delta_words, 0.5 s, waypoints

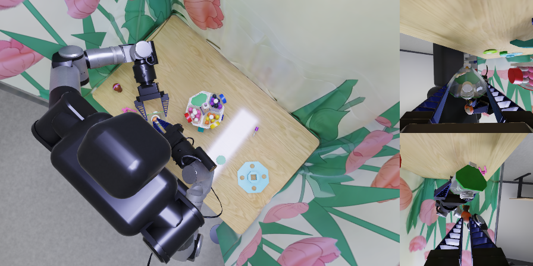R -175 1023 180, -59 38 72, -73 13 -67, 15. L -188 1105 213, 21 42 -89, 98 -2 22, 82. Camera 1235, 0 99 13, 100 0 0

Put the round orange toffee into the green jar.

R left 6 down 1 away 4 cw 1 tipleft 2 close 15 L right 0 tipaway 0 close 40
